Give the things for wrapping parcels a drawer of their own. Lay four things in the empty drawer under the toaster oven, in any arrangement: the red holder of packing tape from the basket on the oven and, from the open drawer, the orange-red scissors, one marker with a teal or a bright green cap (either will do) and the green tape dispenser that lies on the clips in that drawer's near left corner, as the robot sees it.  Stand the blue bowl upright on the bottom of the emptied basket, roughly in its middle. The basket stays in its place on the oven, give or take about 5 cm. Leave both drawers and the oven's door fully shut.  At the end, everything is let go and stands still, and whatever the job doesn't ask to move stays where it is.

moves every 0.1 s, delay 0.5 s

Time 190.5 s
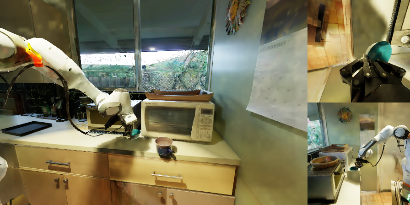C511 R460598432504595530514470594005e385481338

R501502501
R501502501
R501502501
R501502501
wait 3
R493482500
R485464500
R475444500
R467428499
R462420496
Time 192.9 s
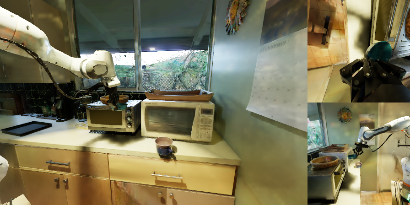C511 R434540436504595530514470594004e376476311

R483488546
R484492548
R485494550
R485497551
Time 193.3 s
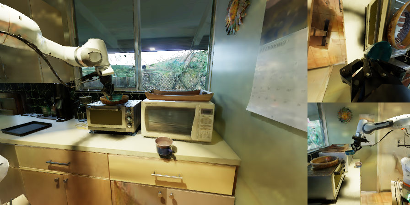C511 R427530443504595531514469594004e375476313

R485498551
R485499552
R484499552
R484498552
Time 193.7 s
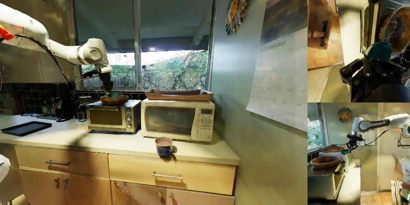C511 R422527457506595530514470594004e376477325

R483498552
R483498553
R483498553500500503495
R483500554500500503495
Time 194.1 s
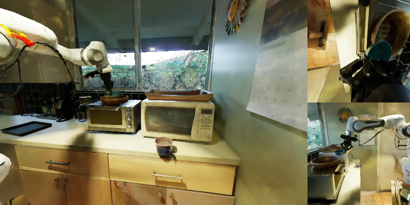C511 R418527470507595529514470594004e377479337

R483502554500500503495
R485508550
R487514545
R491522535501499503495
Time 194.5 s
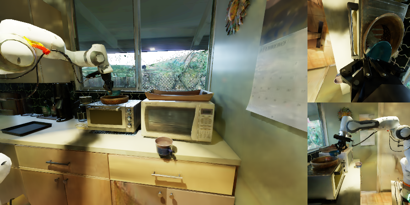C511 R414527483507595529514470595004e378485350

R494526525501499503495
R495520516501499503495
R496517512502500503495
R496514509503500503495
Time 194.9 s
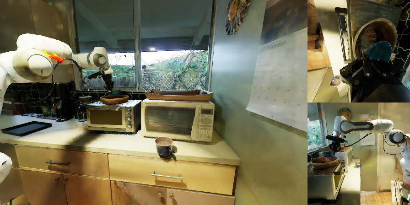C511 R410529495507596528514471595004e379491360

R495513508503500503495
R495513506503499503495
R494513504502499503495
R494512503502499503495
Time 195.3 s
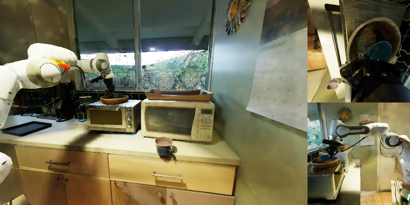C511 R410537500507596527514473595004e379495366

R494511502502499503495
R495512502503499503495
R495512502503499503495
R494510501502499503495
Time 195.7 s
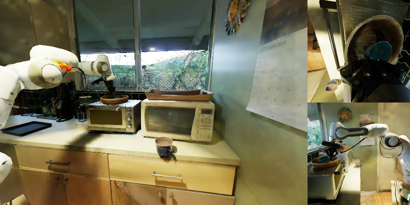C511 R410540501507596527514472595004e379496367

R494507500502499503495
R494503500502499503495
R494502500502499503495
R494502500502499503495
